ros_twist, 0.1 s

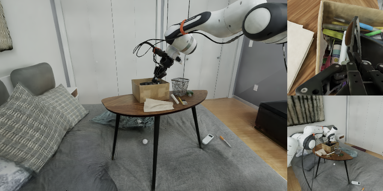R 825 52 121, 28 49 -83, 95 -24 18, 6. Camera 35 606 330, 82 -49 -30, -52 -85 -3

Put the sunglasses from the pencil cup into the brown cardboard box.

twist: {linear: {x: 0.000, y: 0.000, z: 0.000}, angular: {x: 0.00, y: 0.00, z: 0.00}}
gripper: {position: 0.000}
